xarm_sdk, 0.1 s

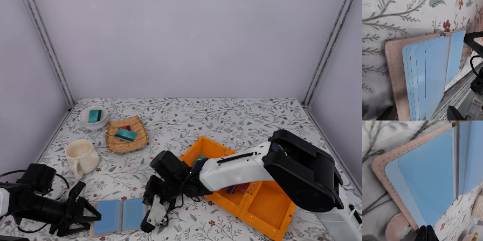R 213 128 15, 10 68 -72, 11 71 69, 0. L 135 271 32, 11 -71 -69, 12 -68 72, 56. Camera -165 -3 668, 76 3 -65, 3 -100 -2
right.set_servo_cartesian([213.4, 127.8, 14.5, 136.3, -0.1, 171.5])
right.set_gripper_position(0)
left.set_servo_cartesian([135.2, 271.3, 31.6, 133.8, 0.6, 9.5])
left.set_gripper_position(531)

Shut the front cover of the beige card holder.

right.set_servo_cartesian([213.3, 124.0, 8.7, 137.6, -0.1, 171.3])
right.set_gripper_position(4)
left.set_servo_cartesian([135.4, 266.6, 33.4, 133.0, 0.9, 9.0])
left.set_gripper_position(540)
